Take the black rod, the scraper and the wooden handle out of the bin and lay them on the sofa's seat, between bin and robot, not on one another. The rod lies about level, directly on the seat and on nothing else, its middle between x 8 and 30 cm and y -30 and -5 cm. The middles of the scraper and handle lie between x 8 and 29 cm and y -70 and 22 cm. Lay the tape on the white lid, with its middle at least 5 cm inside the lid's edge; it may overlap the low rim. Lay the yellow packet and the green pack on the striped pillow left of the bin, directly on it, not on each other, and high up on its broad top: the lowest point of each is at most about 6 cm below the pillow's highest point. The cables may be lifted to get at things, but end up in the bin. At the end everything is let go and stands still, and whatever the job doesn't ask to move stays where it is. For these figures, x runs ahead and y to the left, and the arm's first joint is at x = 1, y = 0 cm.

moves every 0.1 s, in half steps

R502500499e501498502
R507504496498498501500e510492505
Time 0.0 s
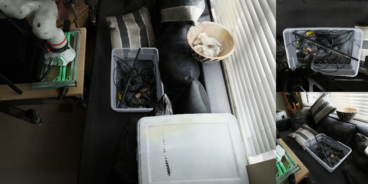C563 R434704474502600491499509600087e314632470

R515508493500494503500e520484512
R527514488500488506500e535474520
R540522482498484507500e553462528
R550530476499480508500e572450536
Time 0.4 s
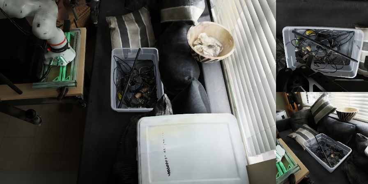C563 R437706473501600491493509599087e317630472

R560536472499476511500e591442539
R568542469502472514500e609436539
R577548466503470516500e628434536
R582556464507466518500e645434529
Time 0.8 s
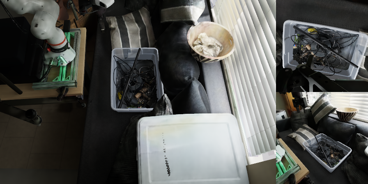C563 R444714467498599489479510597087e329623477

R585568462510464518500e660438519
R587582457514462520500e673444505
R587594455517460517500e682454492
R585606452521458516500e689466476
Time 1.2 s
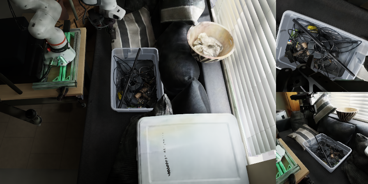C563 R454726459491599493459503591087e350615478

R582616448526458515500e691480459
R577626448529458512500e691494440
R572636449532458510500e688508422
R566644451535458504500e679524405
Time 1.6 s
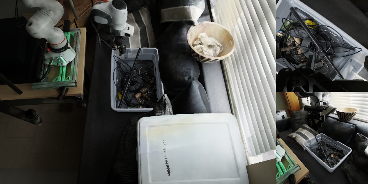C563 R463746449486599502439490579087e375614471

R559652452537458500500e668540392
R552656453537460497500e655556379
R545656457538462492500e637570368
R542656467541466486500e618582355
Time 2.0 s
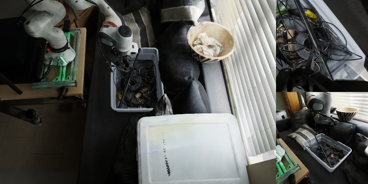C563 R467769441485598515424479561087e396621455

R538652473541468481500e597594352
R536648480539472478500e580602353
R534640487536476475500e560610357
R532632494535480473500e542614364
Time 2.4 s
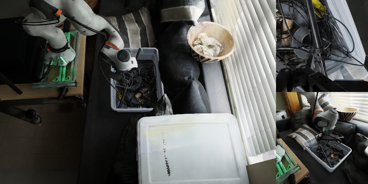C563 R468791437491595530413477544087e407634434

R530622498532482470500e525616371
R530610501528486468500e511614380
R528600502525488468500e499612391
R528588505521492469500e489606404
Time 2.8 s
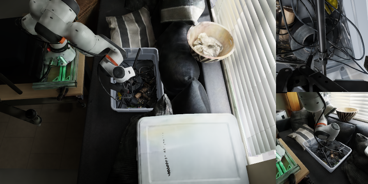C563 R468808436500591542407485533087e409650418

R529576507519494470500e484598416
R529564507515498471500e482590429
R529552507513498476500e480578443
R526540506510500478500e481566453
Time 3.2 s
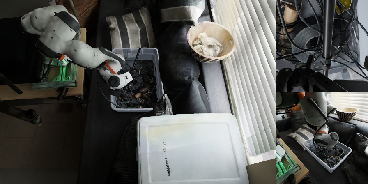C563 R469819436509587548405494530087e407662407

R525528505509500482500e484550466
R522516505507502486500e488534476
R522506505505502490500e491520487
R521498503502502493500
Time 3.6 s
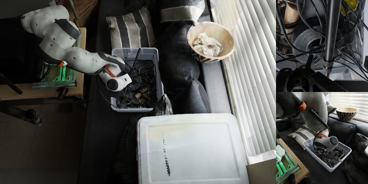C563 R470823437513586550404498529087e406667404

R518494503500502494500
R515492503
R514494504
R510496502
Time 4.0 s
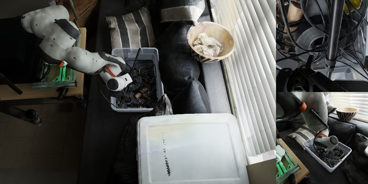C563 R472822437515586550404499529087e406667404

R506498500
hold
hold
hold
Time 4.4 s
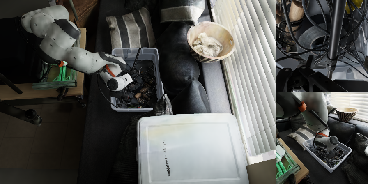C563 R472822437515585550405500530087e406667404

hold
hold
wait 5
R506522519500500500463
R510544533500500500463
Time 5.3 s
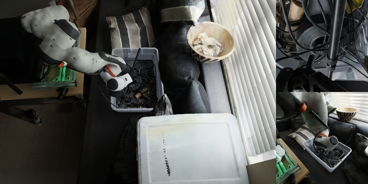C563 R472822438516585550405500530078e406669404

R513560546500500500465
R512558542501500502481
R511558535
R508552522
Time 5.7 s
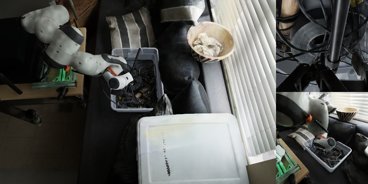C563 R474830445517584551405500531050e409676403

R505546512
R504538507
R502532506
R501526504
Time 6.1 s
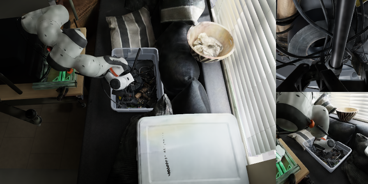C563 R476834447517584552405500531050e411681403

R498524504494496502500
R498524504494496502500
R498524504495496504500
R498524504
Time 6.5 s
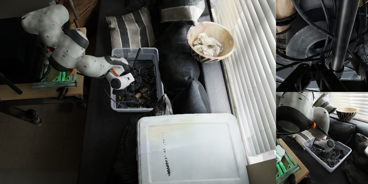C563 R476837448517584551405500531050e413683404

R497520500
R496514498
R495510497
R493508495
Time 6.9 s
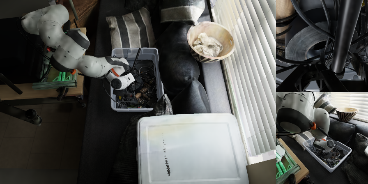C563 R476838449517584551405500531050e413685404

R493508495
R493508495
R495506497
R497502500
hold
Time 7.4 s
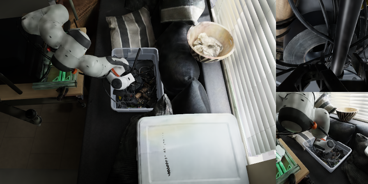C563 R476839449515585551404500529050e415685405

hold
R499496496
R497496497
R497496497
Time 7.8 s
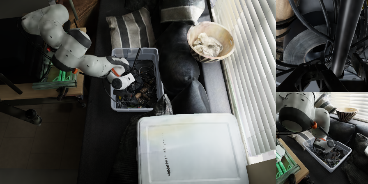C563 R476839449515585550404500529050e415685405

R499496498
R499494498
R499494498
R499494498
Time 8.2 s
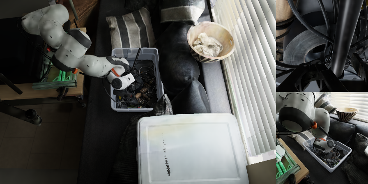C563 R476839449515585550405499530050e415685405

R499496498500500500460
R497496500500500500460
R498496501502500499460
R497496503502500499467
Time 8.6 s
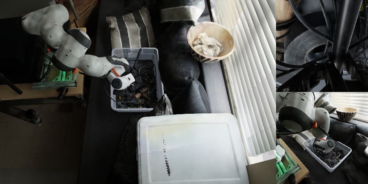C563 R476839448515585550405499530025e415685405

R497496503502500499475
R497496503502500499475
R498496504502500499475
R498496504
